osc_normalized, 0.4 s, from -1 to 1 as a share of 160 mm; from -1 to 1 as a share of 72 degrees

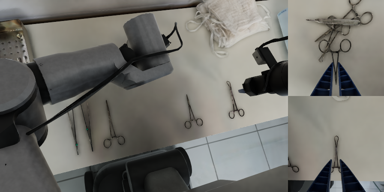R 233 -316 78, 7 2 -100, 1 -100 -2, 18. L 385 45 51, 21 -5 -98, -84 -52 -15, 10. Camera 191 172 703, 14 -22 -97, -23 -96 18

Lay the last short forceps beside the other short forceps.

[0.000, 0.002, -0.001, 0.002, 0.000, -0.002, 0.64, 0.001, 0.001, -0.003, 0.000, 0.000, 0.000, 1.00]
